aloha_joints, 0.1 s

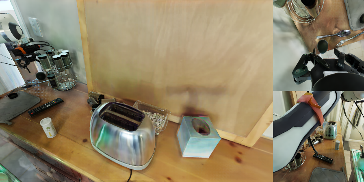R joints 28 32 17 -92 -19 122 -17, 536 445 85, 12 -7 -99, -93 33 -13, 80. Camera 81 -555 536, 74 34 -57, 45 -89 5
[0.482, 0.559, 0.304, -1.603, -0.328, 2.138, -0.300, 0.92]

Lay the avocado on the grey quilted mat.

[0.486, 0.598, 0.289, -1.618, -0.346, 2.207, -0.296, 0.92]
